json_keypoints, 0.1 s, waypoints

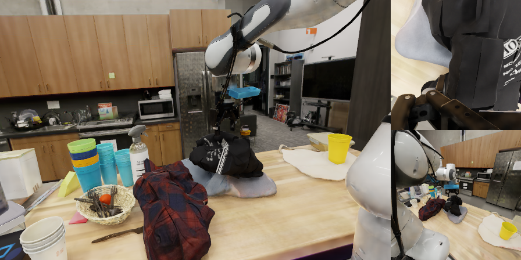R 445 156 215, 1 1 -100, -46 89 0, 89. Camera -210 433 418, 94 -23 -25, -25 -96 -7
{"arm": {"points": [443.4, 155.2, 335.2, 469.7, 108.1, 215.0, 419.3, 204.3, 215.4]}}

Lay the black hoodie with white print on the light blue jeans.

{"arm": {"points": [433.7, 154.1, 401.8, 459.0, 106.5, 281.6, 408.2, 202.1, 281.9]}}
